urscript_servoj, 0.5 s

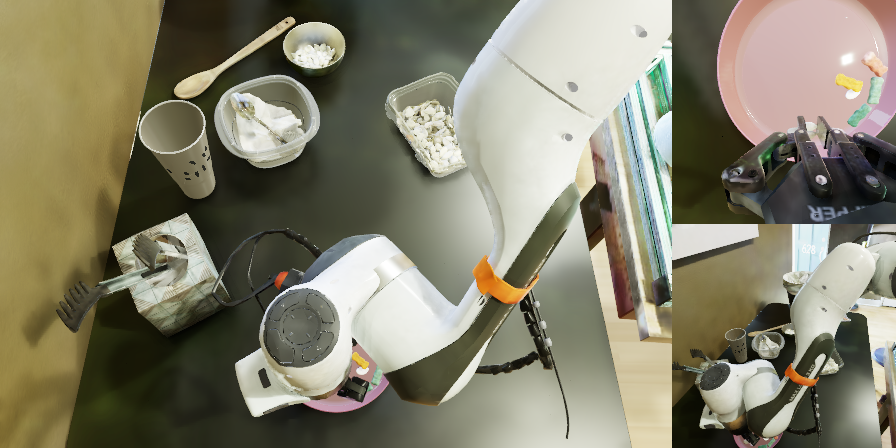R joints 26 60 12 -81 -17 137 -28, 571 396 16, -3 -5 -100, -95 31 1, 20. Camera 537 537 817, 4 -45 -89, -100 -8 0
servoj([0.4463, 1.0446, 0.2009, -1.4219, -0.3001, 2.3955, -0.4894])
rq_move(197)

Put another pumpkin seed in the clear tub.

servoj([0.3491, 0.7927, 0.2290, -1.7338, -0.2987, 2.4550, -0.5287])
rq_move(255)
